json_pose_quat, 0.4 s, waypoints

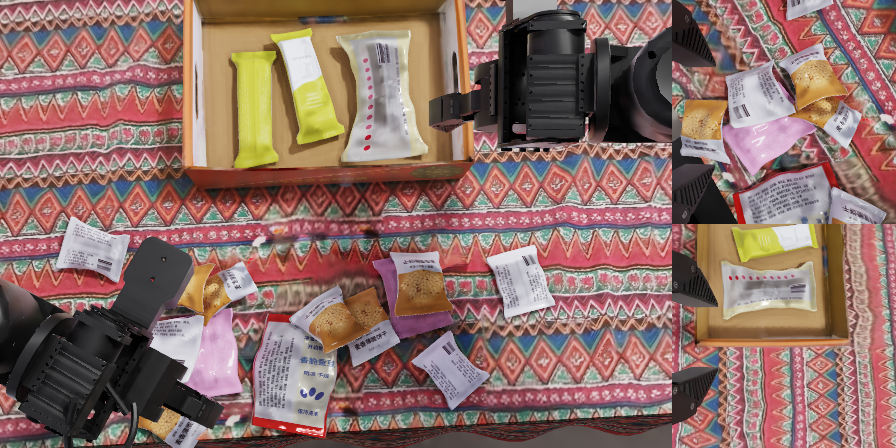R 488 -150 138, 24 10 -97, -3 -99 -11, 59. L 244 189 62, 0 0 -100, -52 -86 -1, 88. Camera 154 14 1016, 26 -1 -97, -5 -100 0
{"right": {"position": [0.488, -0.150, 0.138], "rotation": [0.051, -0.991, 0.019, -0.122], "gripper": 0.059}, "left": {"position": [0.244, 0.189, 0.062], "rotation": [0.002, -0.964, 0.267, -0.002], "gripper": 0.088}}

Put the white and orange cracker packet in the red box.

{"right": {"rotation": [0.052, -0.991, 0.019, -0.122], "gripper": 0.061}, "left": {"position": [0.219, 0.180, 0.051], "rotation": [0.001, -0.963, 0.268, 0.001], "gripper": 0.087}}
